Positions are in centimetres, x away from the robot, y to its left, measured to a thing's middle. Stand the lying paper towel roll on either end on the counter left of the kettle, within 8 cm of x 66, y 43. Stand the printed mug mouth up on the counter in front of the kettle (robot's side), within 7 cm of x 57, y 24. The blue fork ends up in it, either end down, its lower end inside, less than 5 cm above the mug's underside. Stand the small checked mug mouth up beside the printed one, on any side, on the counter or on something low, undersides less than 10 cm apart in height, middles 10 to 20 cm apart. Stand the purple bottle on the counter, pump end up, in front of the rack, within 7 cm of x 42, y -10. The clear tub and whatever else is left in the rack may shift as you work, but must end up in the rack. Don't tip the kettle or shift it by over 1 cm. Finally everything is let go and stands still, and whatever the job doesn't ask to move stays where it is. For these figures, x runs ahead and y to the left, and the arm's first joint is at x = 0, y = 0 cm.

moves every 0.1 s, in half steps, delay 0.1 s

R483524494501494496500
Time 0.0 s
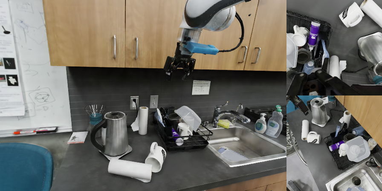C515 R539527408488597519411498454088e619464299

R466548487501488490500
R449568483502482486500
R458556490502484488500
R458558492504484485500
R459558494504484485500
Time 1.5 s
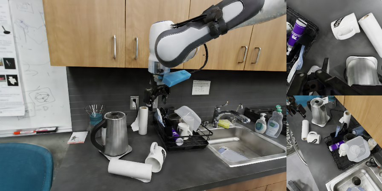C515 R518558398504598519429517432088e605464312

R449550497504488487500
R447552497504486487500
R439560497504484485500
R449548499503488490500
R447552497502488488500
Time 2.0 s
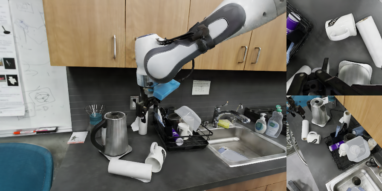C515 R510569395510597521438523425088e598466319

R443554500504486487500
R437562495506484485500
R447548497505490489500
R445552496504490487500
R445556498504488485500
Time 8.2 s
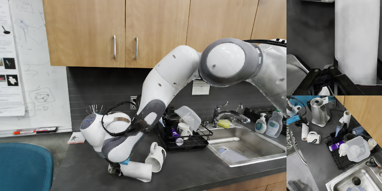C515 R482634393532588534484541410060e554505345

R500504502500500500460
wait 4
R490488485
R481472466
R473444455502502502490
R468416446503504504490
R467410456510508515490
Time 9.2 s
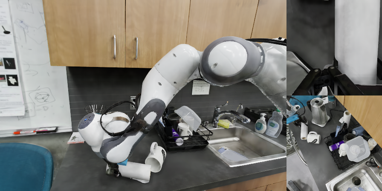C515 R479632390530589535484541410060e554504343

R471414468516514526490
R475426477519516536490
R476438487522516539490
R477444493524516541490
R475444495526518543490
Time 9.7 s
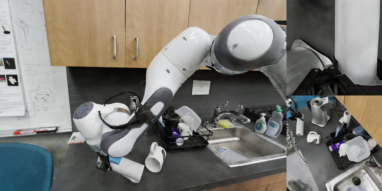C515 R471619386515589542468545417060e558495338

R471444494526518543490
R469444492526516543490
R465444493526516543490
R463446493527516545490
R459448494527518545490
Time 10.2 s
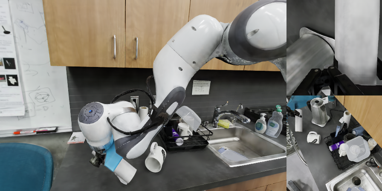C515 R464611385496583555446545429060e560489332

R457450494527518545490
R453452497525518545490
R451452497525516545490
R447454497527516545490
R443454500527516545490
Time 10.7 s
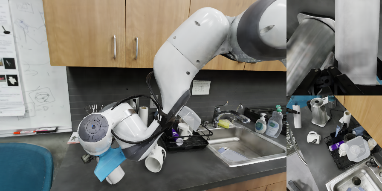C515 R456605384480570569427536442060e559488327

R439458501529518544490
R434462503529518546490
R428470504531518546490
R424478505531518546490
R420484507531518546490
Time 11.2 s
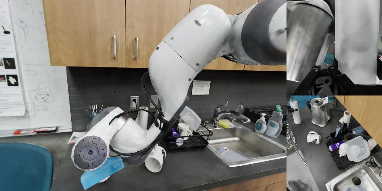C515 R448599383470552580413521455060e556490321

R422488505528518542490
R432490506523514533490
R442500506520510525490
R455504509517506518490
R463508509514506514490
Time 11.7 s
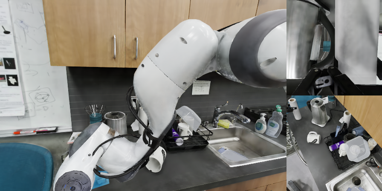C515 R440599383468535588407506464060e549498317

R467508507514504510490
R468506505512504510490
R468506503511504508490
R470506502511504508490
R472500502511502506490
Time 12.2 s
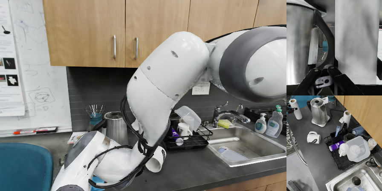C515 R437602383469531590406501467060e545503317

R476496501511502505490
R478492503511502505490
R480488503510502503490
R482488503508500503490
R482488501508500503490
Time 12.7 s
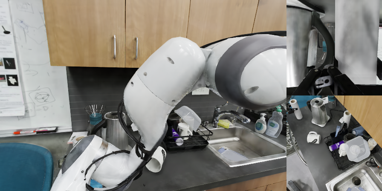C515 R436604384469529590405500467060e544505316

R486490500506500501490
R490496499
R494500501
hold
hold
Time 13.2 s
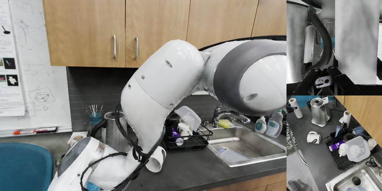C515 R434602383468526591405500467060e543507315

hold
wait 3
R502508498502500500490
R503516495
R503524495
R501530494504500501490
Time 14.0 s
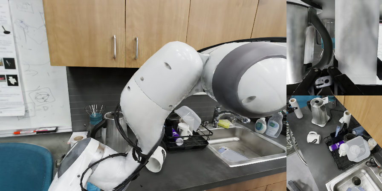C515 R434603384469526591405500468060e543508315

R499530494505500503490
R497532494505500505490
R499530494503500504529
R499528496501500504529
R499528496499500504529
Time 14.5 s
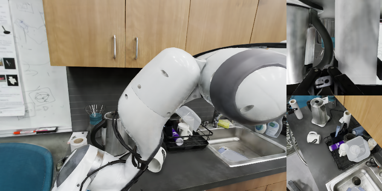C515 R434606383469522592405501468064e541510314

R498522498498500502521
R496514499499500504512
R496506499
R498504498
R498504498
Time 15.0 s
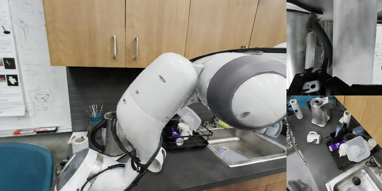C515 R434608383469523592405500468088e540512314

hold
hold
hold
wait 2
R510492472
R520486445
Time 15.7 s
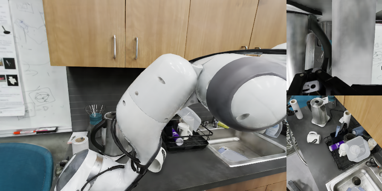C515 R434609383469522592405499468088e540512314

R528482429
R551478422499504496500
R574476423497510494500
R583478433495512495500
R600486463493518493491
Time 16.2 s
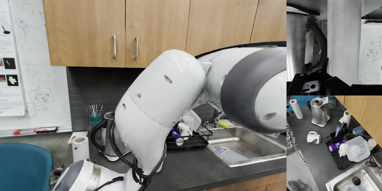C515 R436608371468521592406500467088e541509309

R616496489491524491491
R626504508490528489494
R630508516488530490494
R630510516488532490494
R630510516488532490495
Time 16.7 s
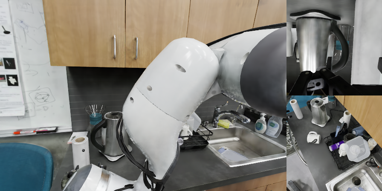C515 R451609369480524595402503479076e544504307

R630510516488532488494
R629512514488532488494
R629510512488530488494
R627510512488530488493
R627508510488530488494
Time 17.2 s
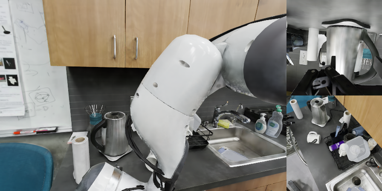C515 R470613374498529596400508495067e546501309

R627508510488532490494
R626508508488532490494
R626508508488532490494
R626508506488532490495
R626508506488532490494
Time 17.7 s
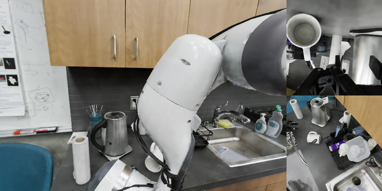C515 R488617378515532594402513511054e548499312

R626508504486532490494
R620506503488530490500
R595500499489524492500
R584496496491520493493
R576496493491518493493
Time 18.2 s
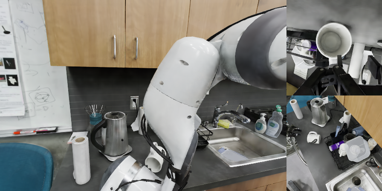C515 R505621382530534589405519525048e549497315

R574494491491518493493
R567494490491518493500
R561492489491516495500
R553492490493514495500
R551490489493512495500
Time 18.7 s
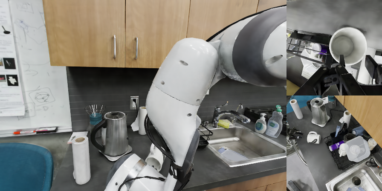C515 R512623383537535586407521531041e549497317

R549490489493512495500
R549490489493512495500
R547490489493512495500
R541488488493512497500
R534486487493510497500
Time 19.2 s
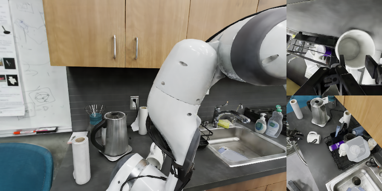C515 R516624384540535585409523534041e550497318

R530486486493508497500
R528486486493508497500
R528486486493508497500
R528486486493508497500
R525486488495506497500
R517488492495504497500
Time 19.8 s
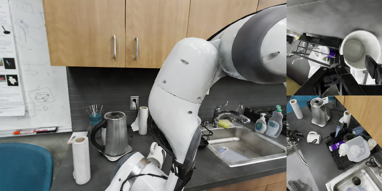C515 R519623383543536583410523536041e550496318

R509494495
R502498498
hold
R498504500
R498504500
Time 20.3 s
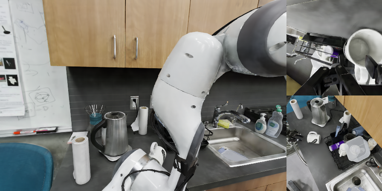C515 R520621382544537582411525537041e552494319

R498504500
R498504500
R498504500
R498504500
R498504500
R498504500
R509512521
R520520540
R526524555
R527528565
R521528562501494506500
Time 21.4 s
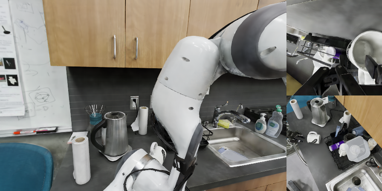C515 R524623386547536581412527539041e552495320

R518528556501494506500
R514524544501492508494
R509520537501492508494
R504514526499492506489
R498510516499494506494
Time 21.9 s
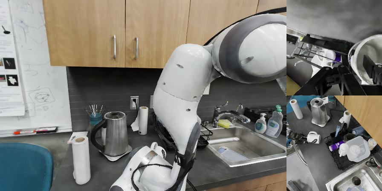C515 R528627394547536581412527539034e551497324

R495508511499494506495
R493506509501494506500
R493506509501494506500
R493506509501494506500
R495506509501494506500
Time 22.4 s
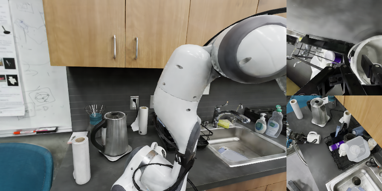C515 R528627395546536581411526538028e551497324

R499504506
hold
hold
R498496498500500500471
R498496498500500500471
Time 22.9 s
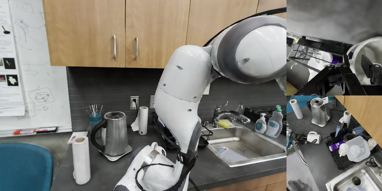C515 R528628396543537582410524537027e551497325

R498496498500500500474
R498496498500500500484
R498496498500500500491
R498496498500500500491
R498496498500500500491
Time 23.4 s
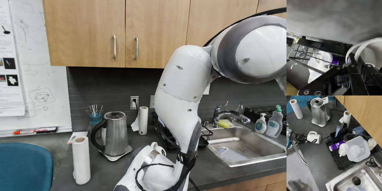C515 R528628396543537582410524537008e551497325

R498496498
R498496498
R498496498
R500496498
R500464500
R502430500
R493414497487504506491
R489406494476506514491
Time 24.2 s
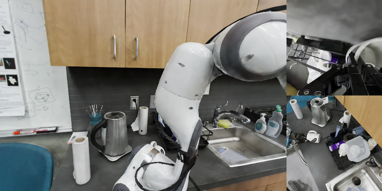C515 R527626396542538582410523536008e553494324

R486416490462510520491
R488430490457510522491
R488442490455510523492
R488452488455510523492
R484460484453510523492
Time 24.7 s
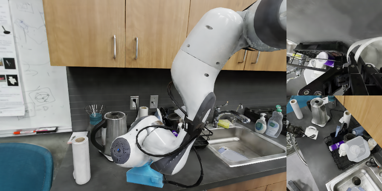C515 R521614394538561569408518535008e567481325

R477464483453510525492
R473466484455510525492
R471468484455508525492
R467472484455508525492
R465474485455508525492
